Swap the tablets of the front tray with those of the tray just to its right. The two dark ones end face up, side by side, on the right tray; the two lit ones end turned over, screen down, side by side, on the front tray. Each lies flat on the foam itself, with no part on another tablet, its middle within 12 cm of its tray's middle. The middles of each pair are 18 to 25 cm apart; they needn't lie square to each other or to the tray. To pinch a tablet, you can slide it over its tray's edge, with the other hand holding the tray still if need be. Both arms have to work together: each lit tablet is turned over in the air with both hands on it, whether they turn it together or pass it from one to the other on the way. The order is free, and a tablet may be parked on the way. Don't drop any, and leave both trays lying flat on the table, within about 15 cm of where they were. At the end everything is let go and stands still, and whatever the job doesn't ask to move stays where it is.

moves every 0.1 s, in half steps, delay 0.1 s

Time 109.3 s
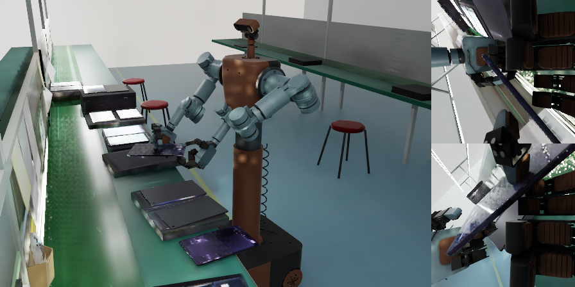C520 R429673710534499406525404510006e457651811 L465672693414470542462592489041e537636653 E500534

R505508577500516500498 L604546441538508471500e581518378
R540510602499520502498 L609550437542508469500e606510372
R557512608499520502498 L609550430539506470500
R556512610499522502498 L607548429536504470500
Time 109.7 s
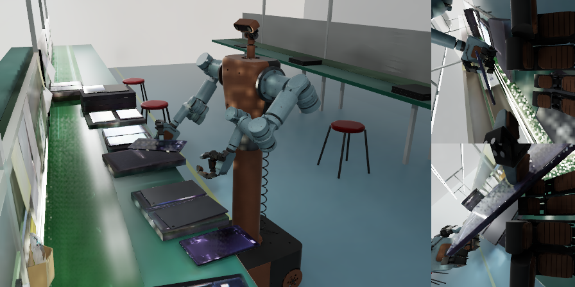C520 R435674729521499402528404507006e461658822 L488683681411478540484597519041e555636629 E500534

R556514610499522502498 L592546408517494482500
R556514610500520500498 L575542389499484495500
R548526607499528497498 L566542384485478503500
R539538604498536499498 L560540378477474507500e593496480
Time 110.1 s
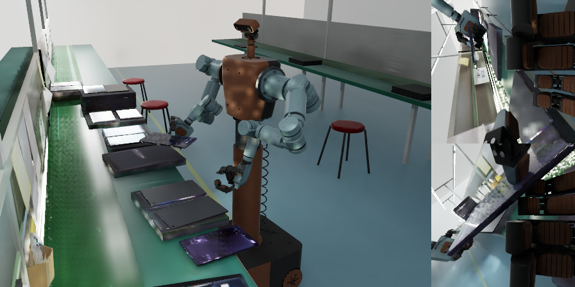C520 R445677753501498400529404502007e475666834 L504692659406482530488597521041e579631614 E500534

R529558601502546497498e595522547 L558538386477476507500e587496491
R519576602503554495498e605514539 L561540381477476507500
R516580602501558494498 L560538380476476509500
R513578600501558494498 L561538378474474508500
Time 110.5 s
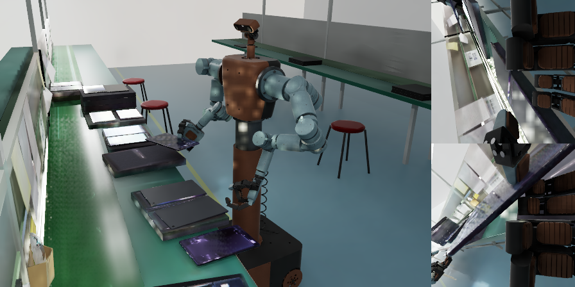C520 R449691775462498408526404492007e492669842 L516699633404478516478597501041e595630612 E500534

R505572575503546495498 L560540382475476506500
R498566550503532495498 L560540382477476507500
R491552523501516498498e522498502 L560538382476474509500
R489540503e510498499 L560538382477476507500e531522518
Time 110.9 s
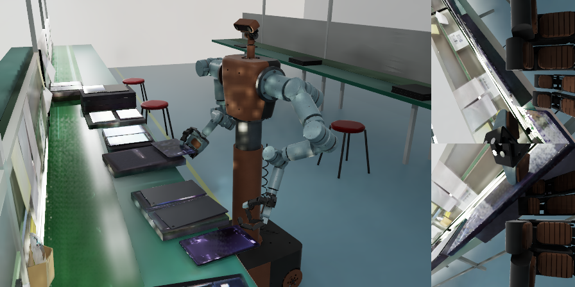C520 R449705787440500420521403484007e500669844 L528707606404472501473594478041e603631614 E500534

R495522501 L552534396480480507500e526526520
R498508499 L551532402480478507500
L531520444487486502500
L512510479496496500500
